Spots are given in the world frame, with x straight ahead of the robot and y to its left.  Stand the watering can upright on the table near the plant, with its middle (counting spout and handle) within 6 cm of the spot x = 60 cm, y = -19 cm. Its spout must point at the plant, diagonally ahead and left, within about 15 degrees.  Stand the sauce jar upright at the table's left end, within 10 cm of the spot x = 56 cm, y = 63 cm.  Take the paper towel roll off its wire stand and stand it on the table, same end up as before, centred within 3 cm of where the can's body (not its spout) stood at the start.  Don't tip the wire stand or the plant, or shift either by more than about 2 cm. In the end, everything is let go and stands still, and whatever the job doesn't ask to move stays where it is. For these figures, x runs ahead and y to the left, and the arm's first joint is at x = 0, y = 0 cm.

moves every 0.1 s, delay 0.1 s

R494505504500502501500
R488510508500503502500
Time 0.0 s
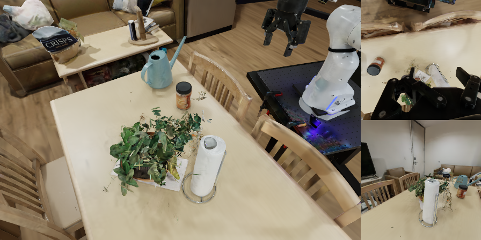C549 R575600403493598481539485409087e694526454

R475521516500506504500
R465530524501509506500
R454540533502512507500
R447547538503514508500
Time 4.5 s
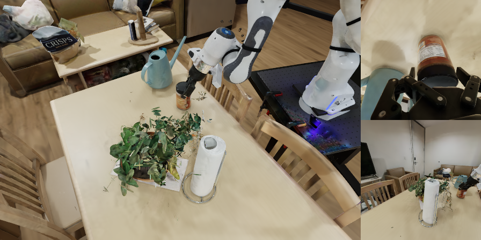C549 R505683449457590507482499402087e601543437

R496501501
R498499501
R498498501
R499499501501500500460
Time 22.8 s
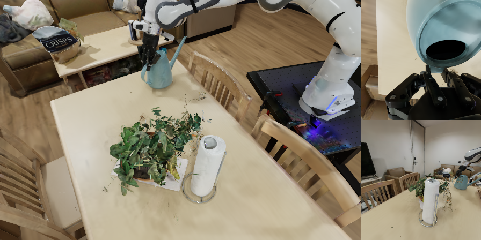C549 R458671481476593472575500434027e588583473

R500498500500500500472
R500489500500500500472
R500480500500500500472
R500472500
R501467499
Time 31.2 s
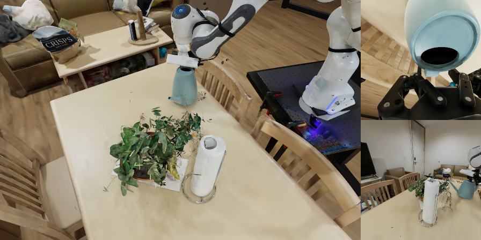C549 R511671483509594533404500527061e599546427

R502499499
R502499498
R502499498
R502499498
R502499498
R502499498
R502500499
R502500499
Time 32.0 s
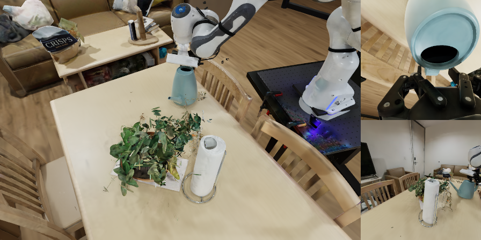C549 R511671483509594532404500527061e599545427

R502501499
hold
hold
hold
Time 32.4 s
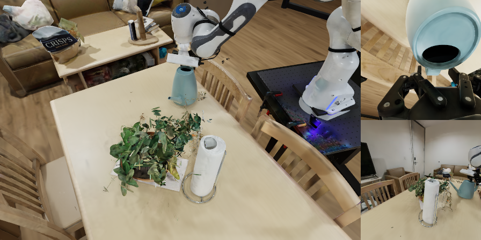C549 R511671483510594532404500528061e600545427

hold
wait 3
R498491497500499500526
R497481494500499500526
R496463489500499500523
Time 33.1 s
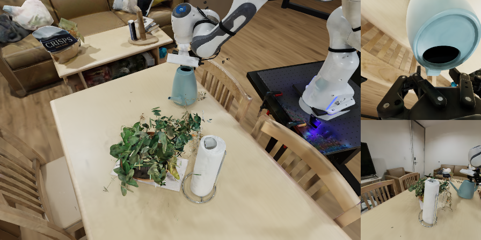C549 R511670482509594532404500527074e601544427

R496447485500499500514
R496431477501497499500
R496421471502494499500
R496430453502488499500
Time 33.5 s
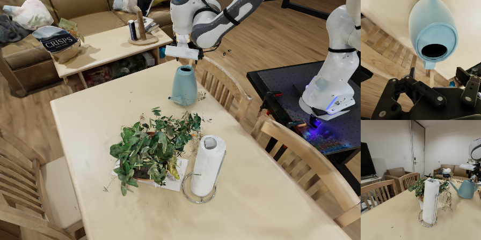C549 R509657476508595530403500526087e606539427

R496443438502483499500
R497459427502478499500
R499470421502475499500
R501477420502473499500
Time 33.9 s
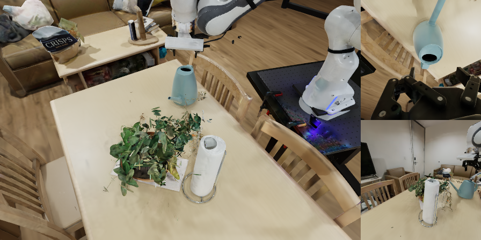C549 R507639456502596529401499510087e616531425

R503478421501472498500
R505478422501472498500
R506477423501471498500
R508478423502470499500
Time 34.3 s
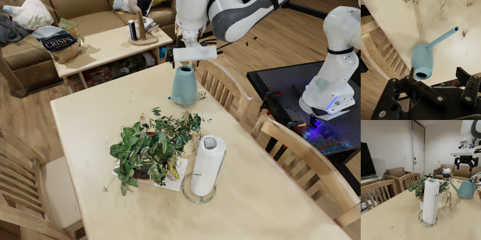C549 R506633429494596526401499483087e623528423

R510479423502469499500
R513481423502469499500
R514483424502469498500
R515485424502468498500
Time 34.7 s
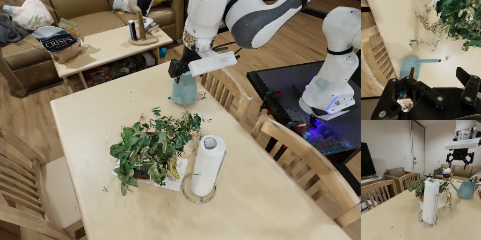C549 R509626402487597521411498455087e628526421

R515485424503467499500
R516486424503467499500
R516486422503467499500
R517488422503466499500
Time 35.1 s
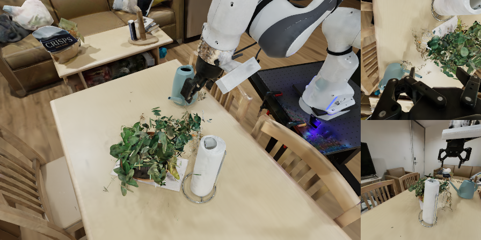C549 R516622376482597515430498429087e631525419

R517490422503466499500
R516492428502469499500
R513495434502472499500
R507498449502478498500
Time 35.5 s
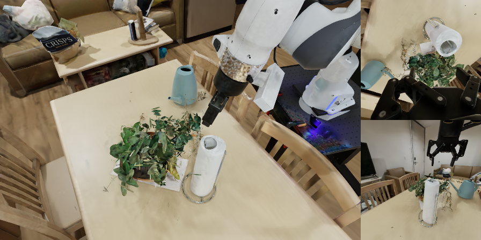C549 R525616350478597507461498408087e634525415

R501502461502484498500
R495506477502490498500
R492508488503495499500
R491508495503497499500
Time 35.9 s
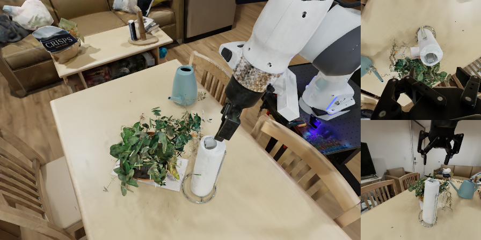C549 R528615341477597504472498404087e634525413

R492508496503498499500
R492507497
R492507497
R493507497
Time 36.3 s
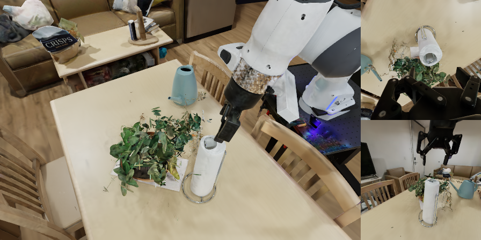C549 R527616341477597505474499403087e633526412

R494505498
R496503499
hold
R501498500
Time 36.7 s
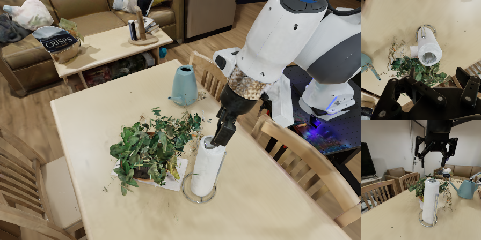C549 R525618340478597506475501403087e631527410

R502497501
R502498501
R502499502
R503499502
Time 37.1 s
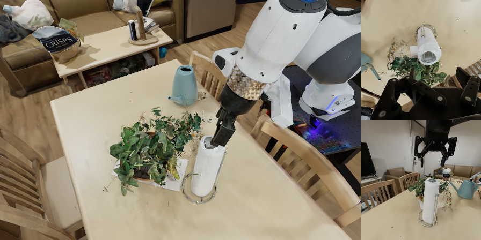C549 R525617339478597506474501403087e631528410

R503499502
R503499501
R503499501
R503499501
R503500502
R502501502
R502501501
hold
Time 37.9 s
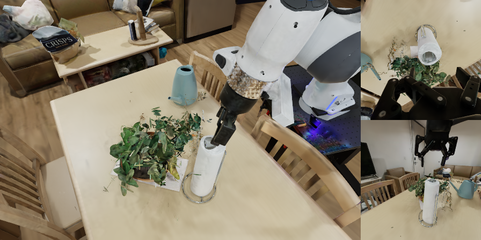C549 R525617340478597506474501403087e631527410

hold
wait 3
R498509500
R496518501
R494532503
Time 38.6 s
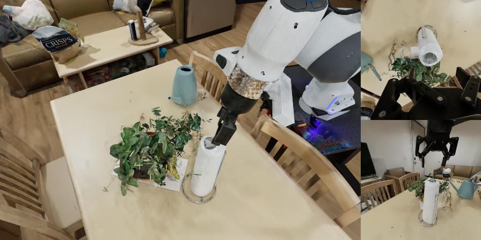C549 R526618340479597507474501403087e631527410

R490544502
R487547502
R486546501
R487541499
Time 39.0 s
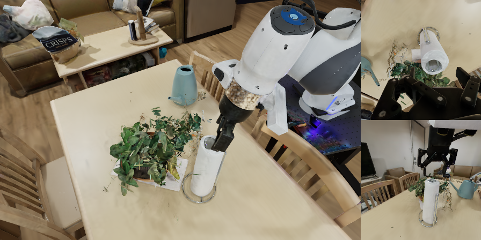C549 R527628342479598507475502403087e630528409

R489537497
R490532496
R491529496
R491521497
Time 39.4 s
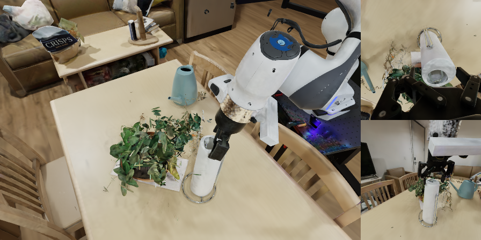C549 R526638342479598507476502403087e627531407

R491515497498502502500
R490509497498502502500
R491506497498502502500
R491504497498502502500
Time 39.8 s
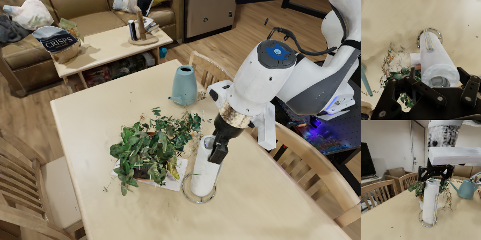C549 R526642342479598507476502403087e626532406

R491505497498502501500
R492505497498502501460
R492506497499502501460
R492505497499502501460
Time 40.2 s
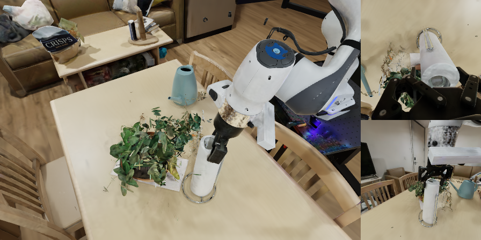C549 R525642342479598506475501403079e626532406

R494504497499501501460
R495503497500501501460
R495502497500501501460
R495495497500501499460
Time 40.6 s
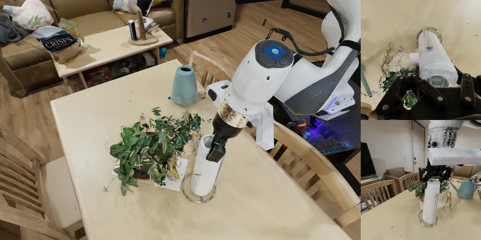C549 R525642342479598506475501403069e626532406

R495487498500501498490
R496474498
R498463500501500497490
R501451500501499497490
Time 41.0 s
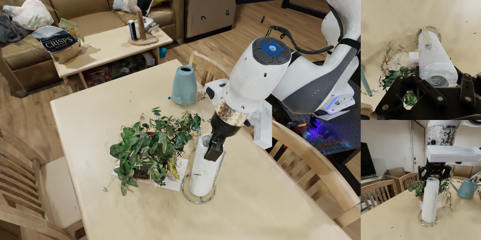C549 R523640342479598505473500404069e626532406

R503442501501499497490
R505437502501498497490
R507436503501498497490
R507437503502498497490
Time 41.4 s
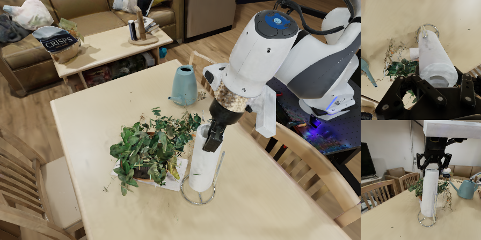C549 R522624341480598505472500404069e628530408

R507438504502497497490
R507439504502497497490
R507440504502497497490
R507440504501498498490
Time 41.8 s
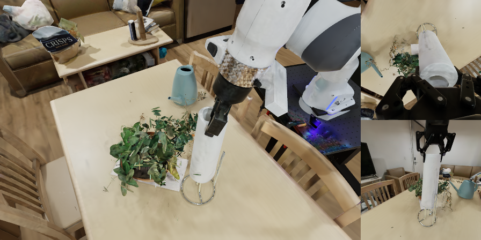C549 R522609341480598506472500404069e630528410

R506441504501498498490
R506441504501498498490
R506440504502498497490
R506440503502498497490
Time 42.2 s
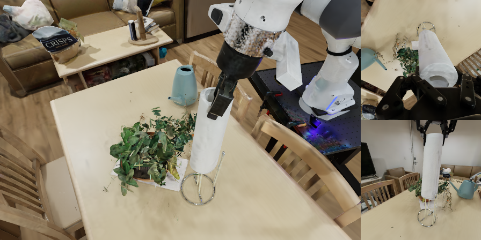C549 R522593341480598506472500404069e631527412

R505440503502497497490
R504442503501497498490
R502445502501498498490
R501456502502498498490
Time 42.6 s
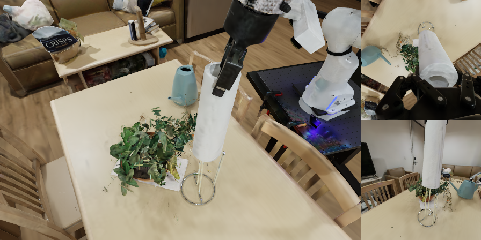C549 R523577342480598505473499404069e631527412

R500466501502498498490
R500480500502498498490
R500489500502498497490
R501495501502498497490
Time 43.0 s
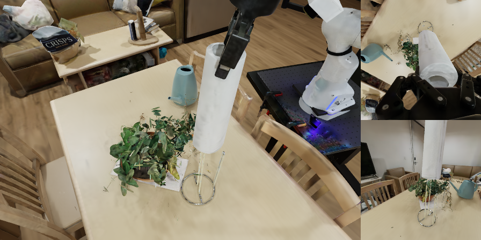C549 R523567342480598505473499404069e629528410

R501496502502498497490
R502495503502498498490
R503494503502498498490
R503495503
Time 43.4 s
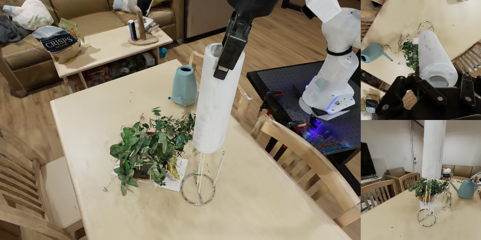C549 R523567342481598506473501404069e628529409

R502496502
hold
hold
hold
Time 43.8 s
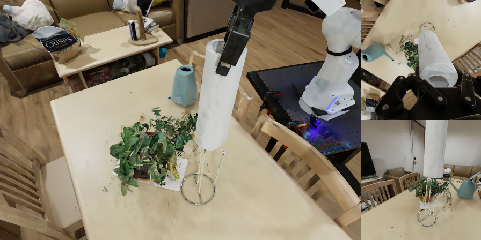C549 R523566342482598507474502403069e627530409

hold
hold
hold
hold
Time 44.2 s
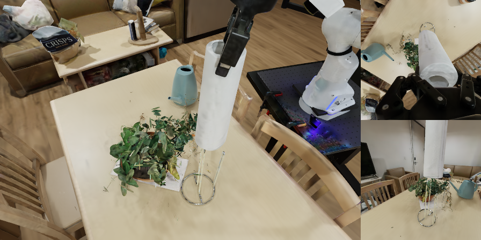C549 R523566342482598507474502403069e627530409

hold
R497500509
R492500518
R484501537
R478502553
R472502569
R469503577498501501490
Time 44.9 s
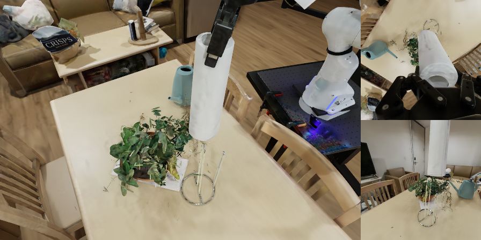C549 R518566352483598508474503404069e626530411

R468504581
R469505582
R470505580
R470505579
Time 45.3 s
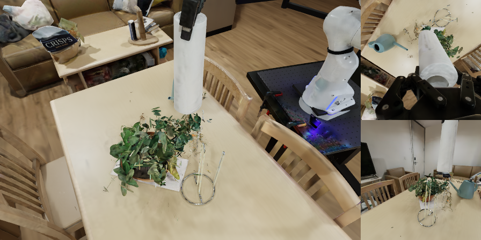C549 R506566377483598508472503404069e625528418

R469505578
R467505577499500502490
R465507577
R462509577
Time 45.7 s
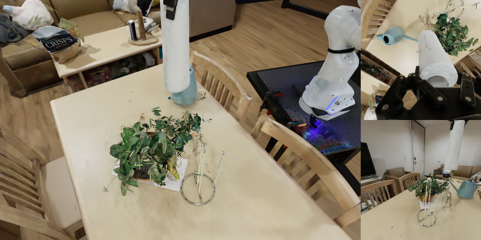C549 R497567403484598507472502404069e622528424

R460513577
R459516577
R459521576
R460526576501500503490
